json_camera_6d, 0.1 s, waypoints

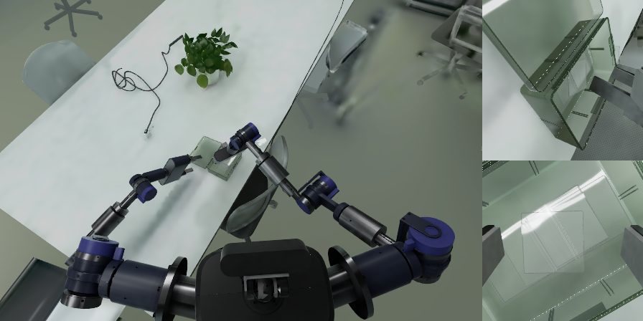R -68 -17 1394, -16 17 97, 87 -44 22, 67. L -220 16 1353, 61 -21 76, 52 -62 -59, 89. Camera 1286, -2 -47 -88
{"right": {"position": [-0.068, -0.017, 1.394], "rotation": [-0.467, -0.881, 0.075, 0.870, -0.442, 0.219], "gripper": 0.067}, "left": {"position": [-0.220, 0.016, 1.353], "rotation": [-0.593, -0.759, 0.267, 0.524, -0.616, -0.588], "gripper": 0.089}}

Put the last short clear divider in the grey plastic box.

{"right": {"position": [-0.037, -0.068, 1.360], "rotation": [-0.408, -0.881, 0.241, 0.910, -0.373, 0.179], "gripper": 0.075}, "left": {"position": [-0.220, 0.016, 1.353], "rotation": [-0.587, -0.767, 0.258, 0.539, -0.609, -0.582], "gripper": 0.090}}
